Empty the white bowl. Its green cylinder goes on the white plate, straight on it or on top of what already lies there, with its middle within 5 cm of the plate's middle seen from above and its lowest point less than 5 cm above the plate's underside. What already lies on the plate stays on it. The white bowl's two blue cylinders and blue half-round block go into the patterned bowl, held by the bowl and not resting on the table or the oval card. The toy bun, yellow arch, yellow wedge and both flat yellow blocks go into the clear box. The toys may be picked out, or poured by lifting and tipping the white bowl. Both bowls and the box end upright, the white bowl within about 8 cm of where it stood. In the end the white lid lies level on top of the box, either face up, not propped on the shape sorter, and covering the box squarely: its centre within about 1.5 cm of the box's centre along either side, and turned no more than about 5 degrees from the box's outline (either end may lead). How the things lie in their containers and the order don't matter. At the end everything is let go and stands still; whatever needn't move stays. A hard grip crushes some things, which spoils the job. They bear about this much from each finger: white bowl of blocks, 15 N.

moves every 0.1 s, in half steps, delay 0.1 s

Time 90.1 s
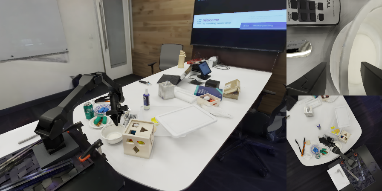C526 R455648437517580443485445418030

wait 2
R498490508
R495480515
R491462529
R488452534
R507448517516500494500
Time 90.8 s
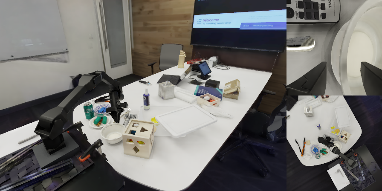C526 R454643441517580443485445418030

R529450494531502488500
R540454485538504484532
R538450486536504484532
R537450488536504484518
R540452485538504484500
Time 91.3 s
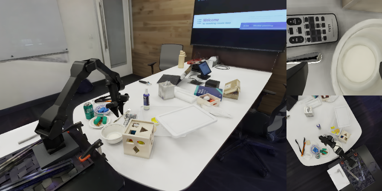C526 R460630440525590465478471407063

R539452487538504484500
R538450486538504484500
R538448486538504484500
R538450486538502486500
R539448489538502484500
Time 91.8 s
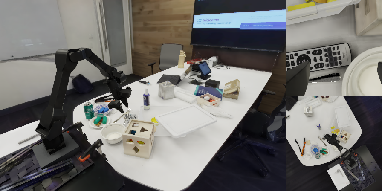C526 R470617437537593495472505404061

R537450488536504484500
R538450486536504484500
R538450486536502486500
R538448486538502484500
R538448486538504484500
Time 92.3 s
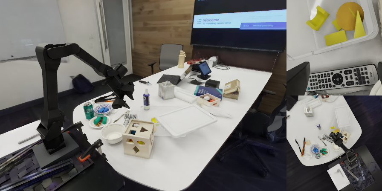C526 R480604434550584522473539412061

R521470492523502492500
R507490498507500498500
hold
hold
hold
